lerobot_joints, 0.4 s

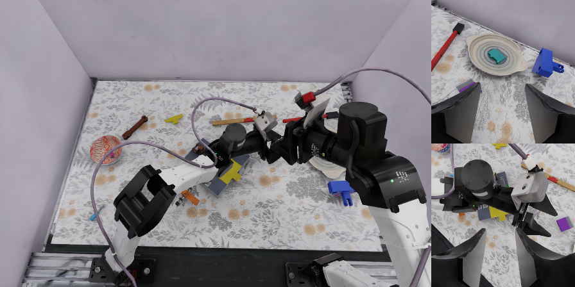R joints 19 72 92 -53 -23 -4, 285 -136 367, 61 62 -50, 64 -75 -15, 36. L joints -46 124 84 36 26 -13, 373 -189 187, 32 -95 -6, -91 -33 25, 57. Camera -5 10 909, 46 2 -89, 2 -100 0
{"right_j1.pos": 18.8, "right_j2.pos": 72.3, "right_j3.pos": 92.2, "right_j4.pos": -52.6, "right_j5.pos": -23.2, "right_j6.pos": -3.5, "right_grip.pos": 39, "left_j1.pos": -45.8, "left_j2.pos": 123.6, "left_j3.pos": 83.6, "left_j4.pos": 36.2, "left_j5.pos": 26.2, "left_j6.pos": -13.4, "left_grip.pos": 61}

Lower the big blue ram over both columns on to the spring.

{"right_j1.pos": 17.6, "right_j2.pos": 72.1, "right_j3.pos": 93.4, "right_j4.pos": -56.8, "right_j5.pos": -24.2, "right_j6.pos": -2.7, "right_grip.pos": 38, "left_j1.pos": -51.0, "left_j2.pos": 133.2, "left_j3.pos": 91.3, "left_j4.pos": 39.8, "left_j5.pos": 24.8, "left_j6.pos": -9.0, "left_grip.pos": 62}
